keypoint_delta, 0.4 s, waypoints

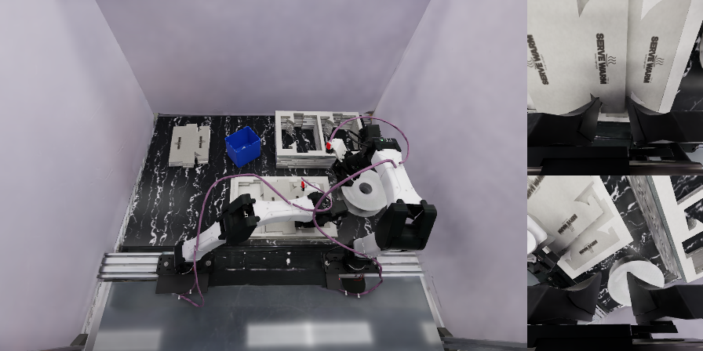R 308 788 477, -40 88 24, 52 1 85, 55. L 178 903 349, -4 87 50, 100 1 6, 53. Camera 956, 1 85 52, 100 -2 0

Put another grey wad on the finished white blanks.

R500500500503500504498500496 L500496499448500497554501503
